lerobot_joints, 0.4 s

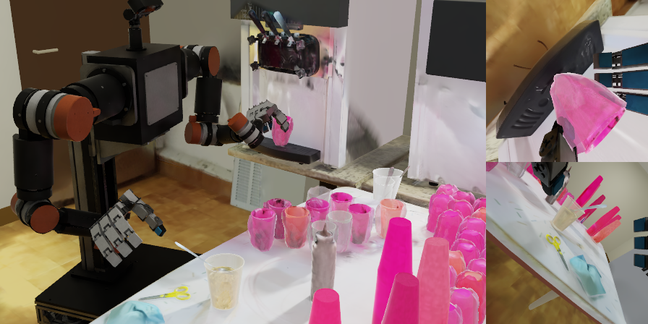R joints 86 -86 29 69 -97 -130 -31, 278 -477 138, 78 0 -62, 1 100 2, 141, tips -102 -34 150, -162 -199 128, -134 -218 125, -105 -237 123. L joints -92 -110 133 -94 -38 -135 102, 354 540 178, 42 39 -82, -70 72 -2, 52, tips -100 59 139, -111 133 142, -77 138 137, -47 148 130. Camera 981 -1682 862, -32 88 -34, 94 34 0
{"right_j1.pos": 86.3, "right_j2.pos": -86.1, "right_j3.pos": 29.1, "right_j4.pos": 69.2, "right_j5.pos": -97.3, "right_j6.pos": -130.2, "right_j7.pos": -31.5, "right_grip.pos": 99, "right_thumb_x.pos": -101.7, "right_thumb_y.pos": -33.6, "right_thumb_z.pos": 149.5, "right_index_x.pos": -162.5, "right_index_y.pos": -198.7, "right_index_z.pos": 128.3, "right_middle_x.pos": -134.0, "right_middle_y.pos": -217.9, "right_middle_z.pos": 125.3, "right_ring_x.pos": -105.1, "right_ring_y.pos": -236.5, "right_ring_z.pos": 122.9, "left_j1.pos": -92.5, "left_j2.pos": -109.5, "left_j3.pos": 132.5, "left_j4.pos": -93.7, "left_j5.pos": -37.8, "left_j6.pos": -135.2, "left_j7.pos": 102.3, "left_grip.pos": 36, "left_thumb_x.pos": -100.5, "left_thumb_y.pos": 58.7, "left_thumb_z.pos": 139.5, "left_index_x.pos": -110.6, "left_index_y.pos": 133.4, "left_index_z.pos": 141.8, "left_middle_x.pos": -76.5, "left_middle_y.pos": 137.8, "left_middle_z.pos": 136.6, "left_ring_x.pos": -46.9, "left_ring_y.pos": 148.0, "left_ring_z.pos": 130.3}

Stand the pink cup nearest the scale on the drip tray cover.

{"right_j1.pos": 86.3, "right_j2.pos": -86.1, "right_j3.pos": 29.1, "right_j4.pos": 69.2, "right_j5.pos": -97.3, "right_j6.pos": -130.2, "right_j7.pos": -31.5, "right_grip.pos": 99, "right_thumb_x.pos": -101.6, "right_thumb_y.pos": -33.6, "right_thumb_z.pos": 149.6, "right_index_x.pos": -162.5, "right_index_y.pos": -198.8, "right_index_z.pos": 128.2, "right_middle_x.pos": -134.6, "right_middle_y.pos": -218.8, "right_middle_z.pos": 124.7, "right_ring_x.pos": -105.3, "right_ring_y.pos": -236.8, "right_ring_z.pos": 122.7, "left_j1.pos": -92.1, "left_j2.pos": -110.4, "left_j3.pos": 131.4, "left_j4.pos": -93.3, "left_j5.pos": -38.1, "left_j6.pos": -134.6, "left_j7.pos": 101.1, "left_grip.pos": 57, "left_thumb_x.pos": -101.3, "left_thumb_y.pos": 53.8, "left_thumb_z.pos": 141.7, "left_index_x.pos": -119.7, "left_index_y.pos": 147.8, "left_index_z.pos": 143.9, "left_middle_x.pos": -90.9, "left_middle_y.pos": 162.3, "left_middle_z.pos": 142.3, "left_ring_x.pos": -59.6, "left_ring_y.pos": 171.7, "left_ring_z.pos": 138.2}
